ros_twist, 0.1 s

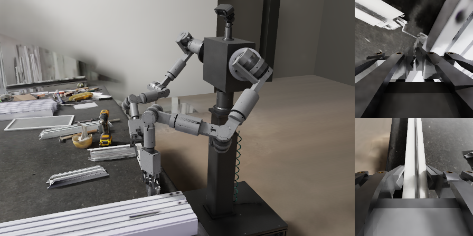R 579 77 55, 3 70 -71, 100 -3 1, 38. L 626 505 75, 1 0 -100, -40 92 0, 3. Base. Camera 889 1699 864, -29 -89 -34, -95 31 0

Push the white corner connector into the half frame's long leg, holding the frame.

right_twist: {linear: {x: 0.000, y: 0.000, z: 0.000}, angular: {x: 0.00, y: 0.00, z: 0.00}}
right_gripper: {position: 0.000}
left_twist: {linear: {x: 0.001, y: 0.000, z: -0.009}, angular: {x: 0.00, y: 0.00, z: 0.00}}
left_gripper: {position: 0.000}
cmd_vel: {linear: {x: 0.000, y: 0.000}, angular: {z: 0.00}}
